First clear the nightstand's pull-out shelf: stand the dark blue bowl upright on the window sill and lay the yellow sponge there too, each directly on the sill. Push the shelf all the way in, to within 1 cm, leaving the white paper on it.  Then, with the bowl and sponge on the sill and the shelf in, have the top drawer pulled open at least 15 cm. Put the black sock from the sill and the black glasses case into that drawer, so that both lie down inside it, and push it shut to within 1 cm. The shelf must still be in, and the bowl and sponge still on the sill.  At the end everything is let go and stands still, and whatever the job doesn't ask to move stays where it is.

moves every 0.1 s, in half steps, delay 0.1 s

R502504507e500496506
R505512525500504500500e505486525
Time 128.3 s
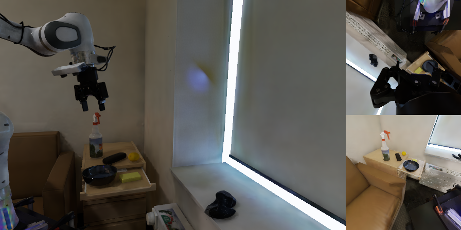C508 R425532472514599503414511551089e334466383

R511530554501508498500e511470552
R517552587502514499500e520452586
R523582616504520499500e532440621
R525612635505526504500e549432653
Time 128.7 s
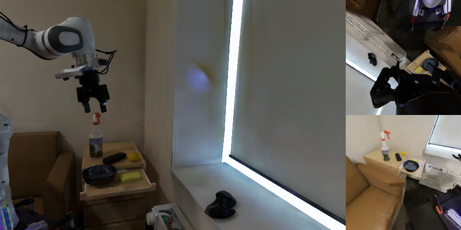C508 R426537481515599504416511554089e337462390

R526644648506530508500e570434674
R520672653509534513500e595442688
R509694654514538517500e617458693
R495708647516542522500e635478686
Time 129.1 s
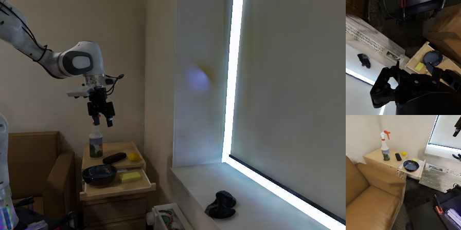C508 R427559503513599507425505565089e347455412

R477712637519546527500e650498674
R462704624522550530500e657518657
R451686612524552532500e657534636
R444664600524552532500e651546615
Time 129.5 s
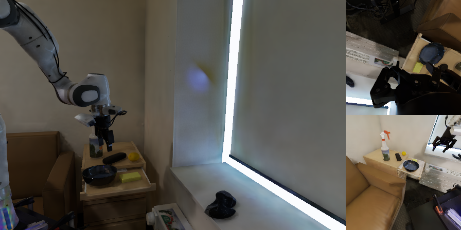C508 R421590520502599515441489580089e365454434

R443636589522550532500e639552593
R449604578521546527500e626552568
R461574565518538524500e602548548
R476546549514528517500e574536531
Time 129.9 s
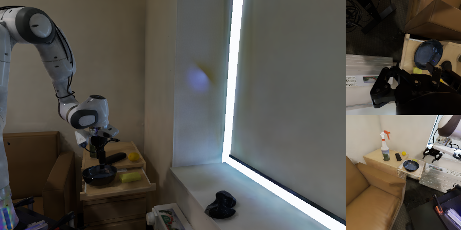C508 R411609529493597524462475589089e381460446

R491522535509518511500e545522516
R503506524506512506500
R507498519504508501500
R508494515504508501500
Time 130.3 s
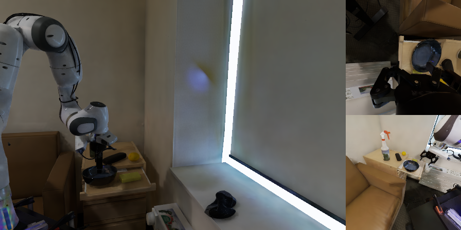C508 R409612532490596527468471590089e388463449

R505494512502506501500
R505494512
R503496509
R502498507
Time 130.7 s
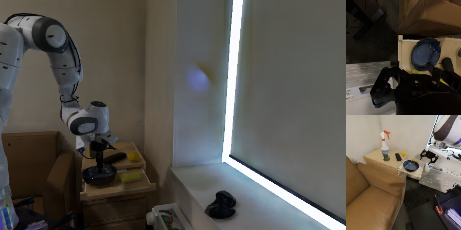C508 R410611533490596528470471591089e388463449

hold
hold
hold
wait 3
R497522510501500498485
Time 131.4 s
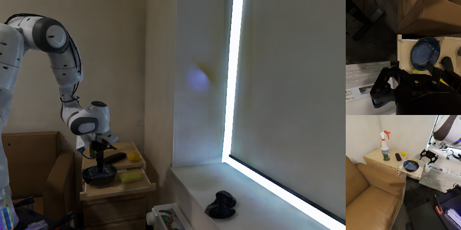C508 R410611533490595528471470591089e389464450

R495544517501500498485
R494572525500500500470
R495592530500498500479
R501578525500498500481
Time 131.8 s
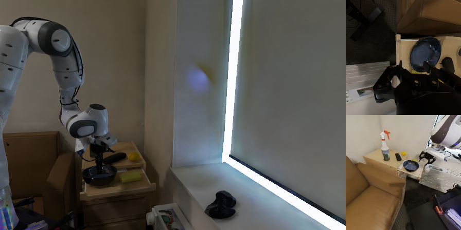C508 R408618536491595529471470591067e392467454

R503574524500498500485
R506568523498498499494
R506558521
R505550518
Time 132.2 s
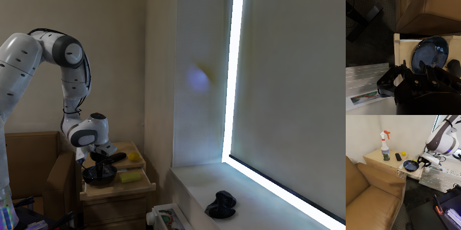C508 R407628539490595529472470591052e397475461

R506540514
R507534512
R508524507501496498460
R509514505501496498460
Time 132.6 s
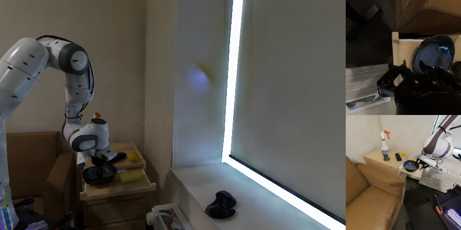C508 R407633541490595529472470591048e399479465

R508508500501496498460
R509504499499496498461
R509502497499496498470
R507500496499496498479
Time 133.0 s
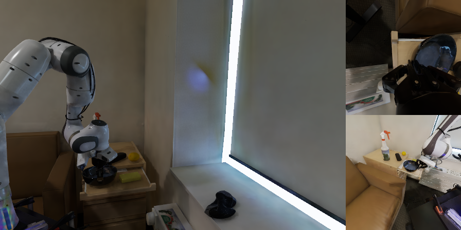C508 R407634542490595529472469591011e400480466

R506500495499498498489
R503500497498498499493
R503500497498500499493
R503500497498500499493
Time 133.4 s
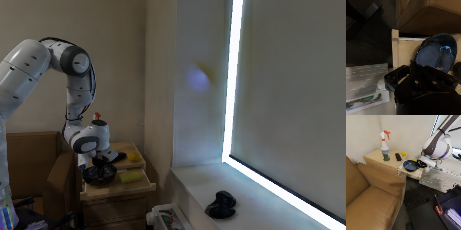C508 R408634542491595529470470591006e400480466

R501500496
R501500496
R501500496
R501500496
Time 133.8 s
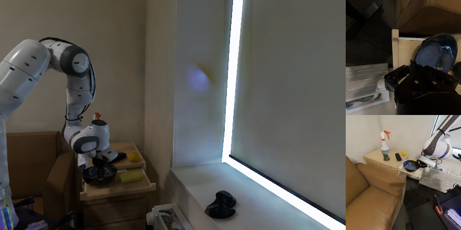C508 R408634542491595529470470591006e399479466

R502472494
R502446494
R504410489
R503378482
R506354475
R502344465
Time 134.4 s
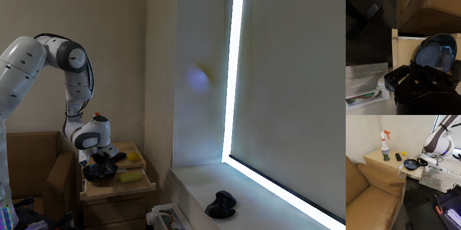C508 R409625542490595528470470591006e396474461

R500360460
R496380459
R494416465
R491446474
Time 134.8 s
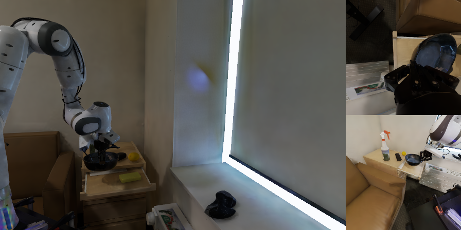C508 R411610539491596528472470591006e389465452

R491466483
R491476489
R492478493
R495476496
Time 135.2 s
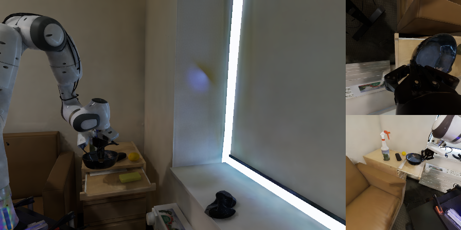C508 R410609537491596527471471591006e385462450

R497476497
R499480496
R499488496
R499496498
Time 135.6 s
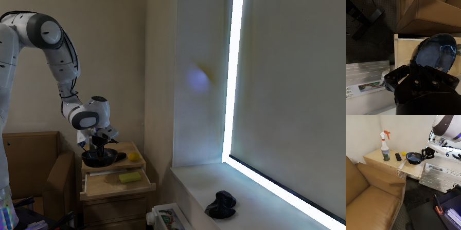C508 R410605537491595528471470591006e384461448

hold
R499504502
R501504502
R501504504
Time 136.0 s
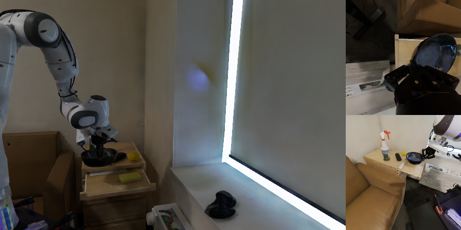C508 R409605536491596528470471591006e383461447

R501504504
R527504487502506501493
R552504472502510501493
R550504474502510501493
R563502465500512500493
R564502461500514500493
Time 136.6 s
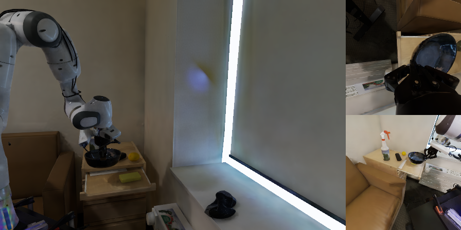C508 R417605532492595529475470592006e384461446

R572502455500516500493
R555502465500512500493
R560500462500512500493
R562500461500512500493
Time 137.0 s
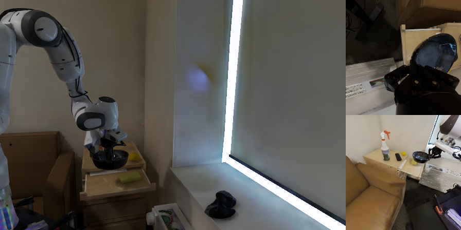C508 R426606526494595530482470594006e386461444

R572500455500514500493
R559498466499512502493
R564498467499512502493
R571496472499514502493
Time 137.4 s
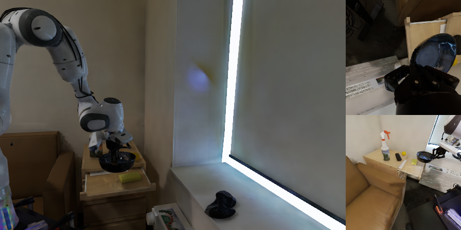C508 R435606520496595530489470595006e388461442

R584496471500516500493
R567498481500512500493
R572500482500512500493
R576504484499512502493
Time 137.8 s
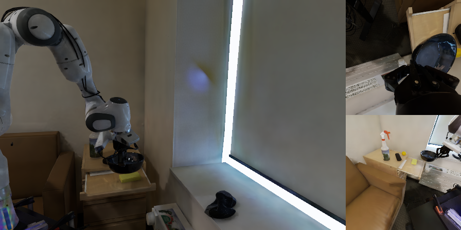C508 R444605515499595530495470595006e389461440

R589506483499514502493
R601508485499518502493
R609512487499520502493
R607514493499520504493
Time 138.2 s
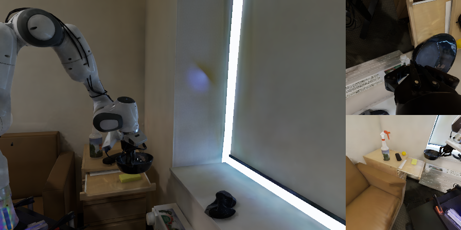C508 R458604511502595531503469595006e393462439

R606514501499520504493
R608514508497520503493
R605514511497520503493
R607516518498520501493
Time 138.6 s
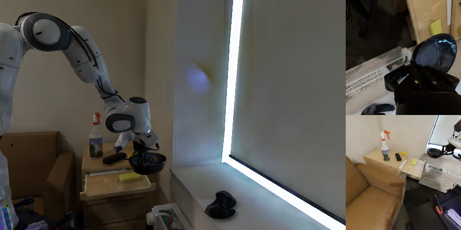C508 R472603510504595531512469594006e399466440

R606518524498520501493
R606520529498518501493
R606520535497518503493
R607520539495518503493
